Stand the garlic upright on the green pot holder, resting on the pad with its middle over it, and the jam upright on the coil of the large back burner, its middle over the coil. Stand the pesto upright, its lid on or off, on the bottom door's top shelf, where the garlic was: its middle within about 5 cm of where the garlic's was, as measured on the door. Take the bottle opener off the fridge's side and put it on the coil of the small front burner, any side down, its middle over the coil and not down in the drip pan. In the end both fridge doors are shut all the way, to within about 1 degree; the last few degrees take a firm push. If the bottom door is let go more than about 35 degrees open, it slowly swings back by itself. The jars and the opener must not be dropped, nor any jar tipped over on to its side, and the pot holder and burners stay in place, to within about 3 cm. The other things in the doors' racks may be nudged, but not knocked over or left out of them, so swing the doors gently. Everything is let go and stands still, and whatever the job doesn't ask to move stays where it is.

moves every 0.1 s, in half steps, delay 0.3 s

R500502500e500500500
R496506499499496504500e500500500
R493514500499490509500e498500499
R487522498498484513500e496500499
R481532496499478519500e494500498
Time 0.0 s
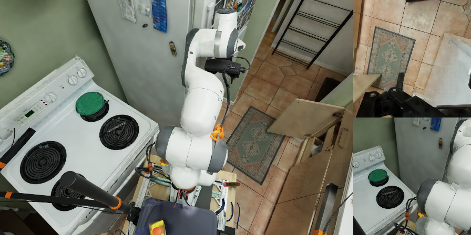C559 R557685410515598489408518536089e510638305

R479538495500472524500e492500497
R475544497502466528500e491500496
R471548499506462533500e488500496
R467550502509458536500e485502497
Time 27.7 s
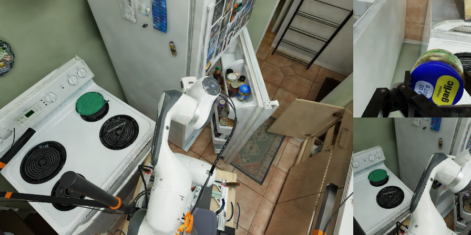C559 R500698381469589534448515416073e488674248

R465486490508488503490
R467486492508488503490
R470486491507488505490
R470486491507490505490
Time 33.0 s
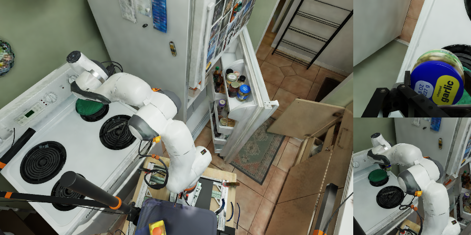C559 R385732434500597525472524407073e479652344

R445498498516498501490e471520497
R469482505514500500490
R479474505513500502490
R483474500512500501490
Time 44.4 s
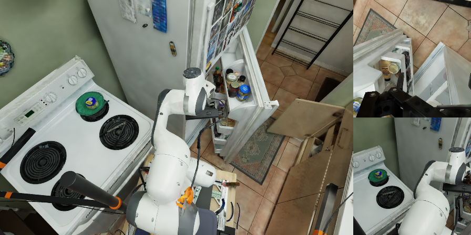C559 R534718380523597503403523505088e489660261

R502496501
hold
hold
hold
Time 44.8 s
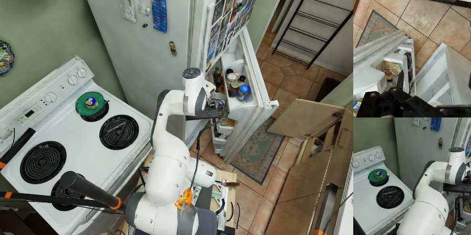C559 R535717379524597502403524506088e488660261

hold
hold
R519502525500496503476
R537504548504492505476
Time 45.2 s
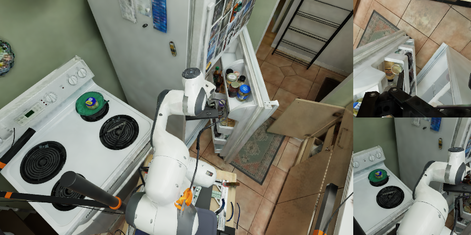C559 R535717379525597502403525506088e488660261

R556506571507488507478
R552508565506488509488
R556510571505486511500
R559510576505484511500
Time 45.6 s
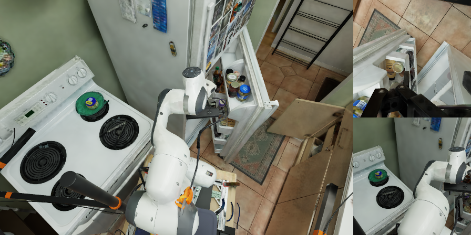C559 R537716381525597504403525506071e489659263

R565508585508482510500
R556508571506484509500
R557510572506484509500
R562508575506484509500
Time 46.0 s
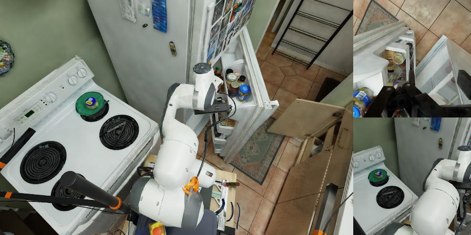C559 R544717390521597507402521503063e492652270

R566508583509482509500
R557508569507484507500
R557510572509484509500
R557510576509484509500
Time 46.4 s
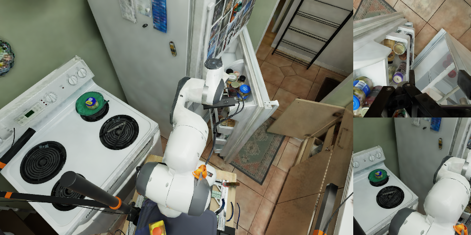C559 R551718399517598511402518498063e497646279

R561508584510482510500
R547508572509486511500
R545510578511486512500
R546510584511484512500
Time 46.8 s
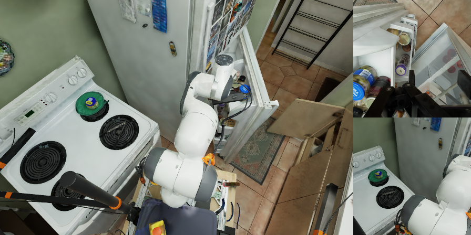C559 R560719408515598514402516492063e503642288

R554510591512482514500
R544508577511484512500
R548510578511486512500
R552508583512484511500
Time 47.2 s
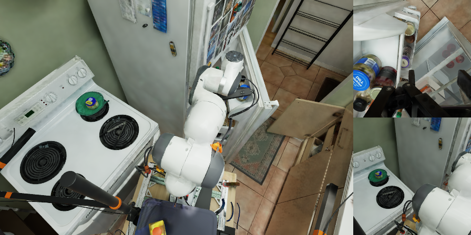C559 R568719417511598518402513488063e508639298

R556508591512484511500
R547506576511486508500
R552508580511486508500
R555508582513486509500
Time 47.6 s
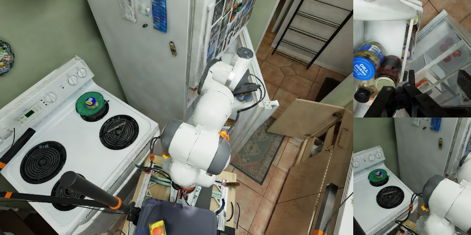C559 R575720426505598521402509482063e514638308

R559506587513484509500
R555506575511486508500
R550508569510488507500
R541506560508488506500
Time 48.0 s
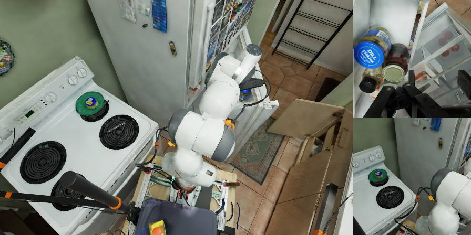C559 R581721435500597524403506477063e519638318

R534504553507490507500
R530502545507490507500
R527500538505492506500
R525500530507492505500
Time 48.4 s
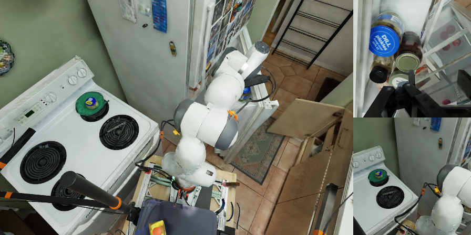C559 R588722444497596528404504473063e523640328

R522500525507492505500
R521500522507494505500
R520500521507494505500
R520500521505494503500
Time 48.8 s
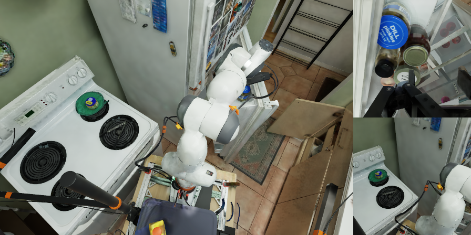C559 R591723449494596529404503471063e526641334

R516500516505494503500
R512498511505496503500
R510498507505496503500
R508498503505496503500
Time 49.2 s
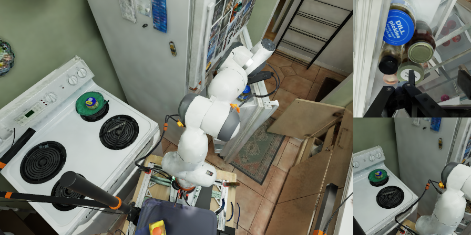C559 R593723451493595529405503469063e527642336

R506498502505496503500
R506498502505496503500
R506500502
R503500502
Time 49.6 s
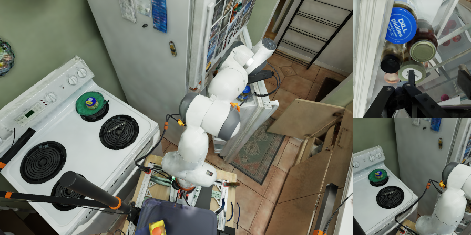C559 R594723452493595530405503469063e527643337

hold
hold
hold
hold
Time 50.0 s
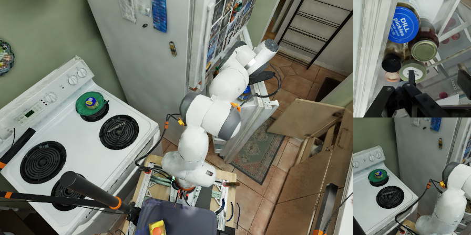C559 R595723452491595531405502467063e528643337

hold
R498528510
R499558519497500500500
R501570523
R505582528
R509582533501502496500
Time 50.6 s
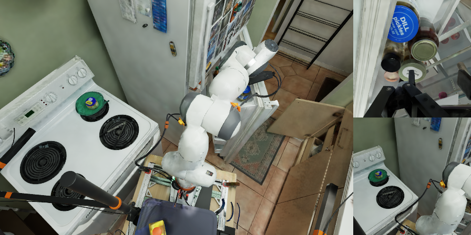C559 R594724453490595531406501467063e528643339

R508572527
R504560522
R502548514
R501542508
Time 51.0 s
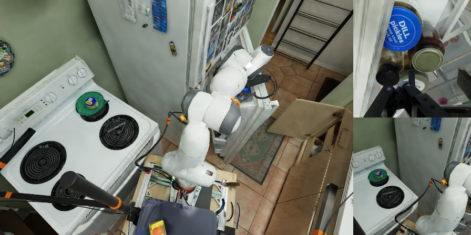C559 R594735456489595529406500467063e530646344

R500534503
R499528502
R498520499
R498512499
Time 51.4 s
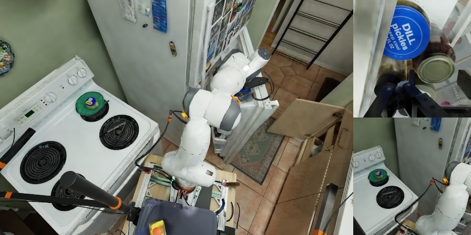C559 R595743458490595528406500467063e531648348

R497506498
R497504498
R497504498
R497504498
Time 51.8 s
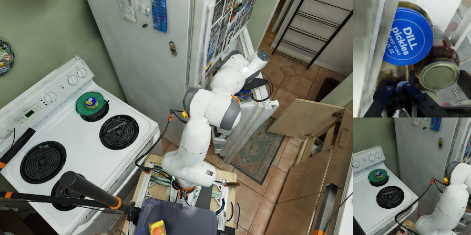C559 R595745458490595528406500467063e531649349

R495502497
R496500495
R499496492500500500460
R499494492500500500460
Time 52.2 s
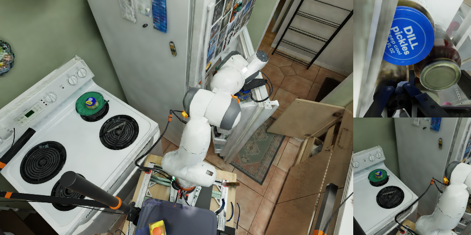C559 R595746459491595529406501467063e531649349

R500494493500500500460
R501494496500500500460
R500496497498500499460
R500496500
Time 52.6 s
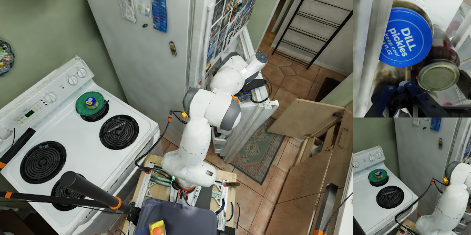C559 R595747458491595530405502468060e531648348

R499496502
R500496503
R502496501
R502488501
R502482501
R502466501
R502452501500502500460
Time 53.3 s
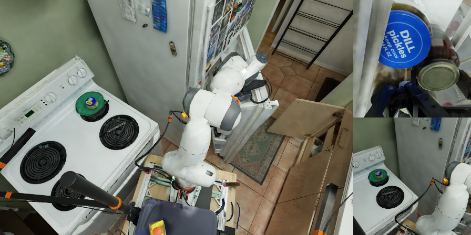C559 R595746458491595530405501467060e531648348

R500430500499502502460
R501414498498502503460
R503398500499504502460
R504388498499504502460
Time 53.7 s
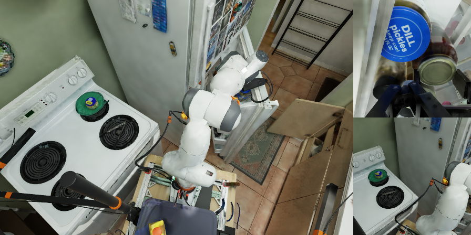C559 R595743458492595530406503466052e530647346

R492380477
R479374456
R475394434498506503490
R475414417499506502490
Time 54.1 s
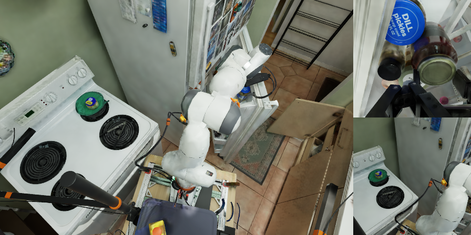C559 R594731457492595530406503466052e529645342

R478436406499506502490
R484464425498506503490
R485474424498506503490
R487480418
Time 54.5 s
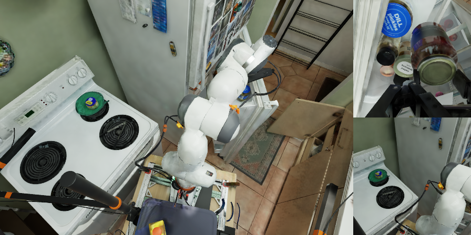C559 R591716449492595530406503465052e526641333

R489478407
R491480425
R484476421
R480474417500502500490
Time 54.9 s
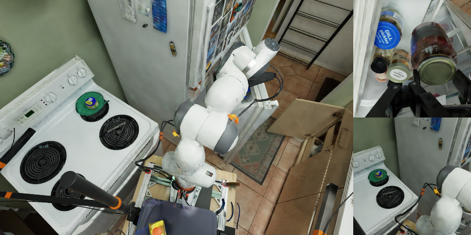C559 R589713438492595529406502466052e522639323

R476474408
R482476429
R463482438500498500490
R444486444500494497490
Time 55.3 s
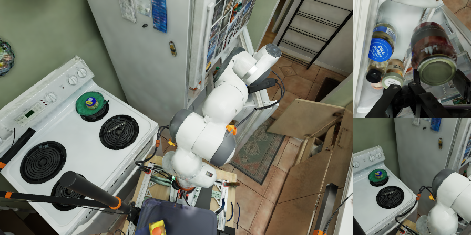C559 R587712427492596528406502466052e518638314

R428492445496490495490
R414494452495488494490
R405494458495488494490
R403494464495490494490
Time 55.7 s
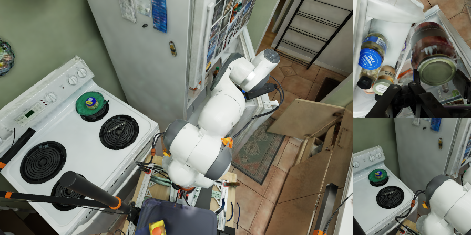C559 R581711417492596527407503464052e514638304

R430490475498494496490
R431490476498494496490
R430490475497494493490
R419492473496492492490
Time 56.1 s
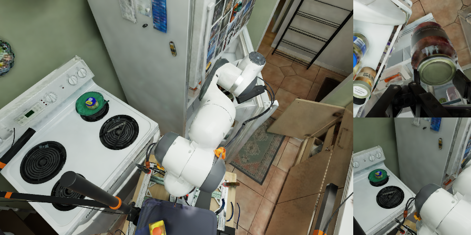C559 R568713411494597523410505456052e508639295

R435488481496496495490
R430488478496496495490
R428488477496494495490
R418490474496492495490
